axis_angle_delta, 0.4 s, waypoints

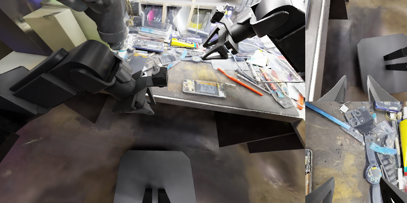R 586 -174 86, 28 53 -80, 96 -19 21, 60. L 351 31 65, -9 -60 -80, -99 14 0, 28. Base. Camera 219 25 324, 51 0 -86, 2 -100 0

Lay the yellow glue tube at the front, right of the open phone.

right position: 10.4 4.8 -0.6; rotation: 0.63 0.24 -0.74 0.3
left position: 0.0 0.0 0.0; gripper: 2.7
base: 0.0 0.0 0.0
